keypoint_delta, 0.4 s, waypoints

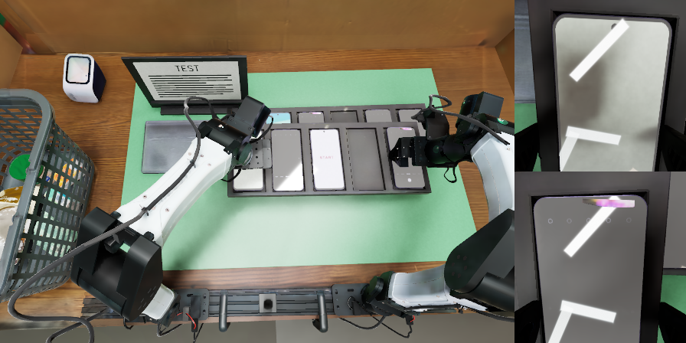R 387 681 281, -11 96 27, 99 10 2, 89. L -31 681 273, 7 96 28, 100 -8 1, 90. Camera 791, 0 94 33, 100 0 0

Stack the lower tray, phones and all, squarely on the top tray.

R540505550510503494491499497 L543505547489501498509500495
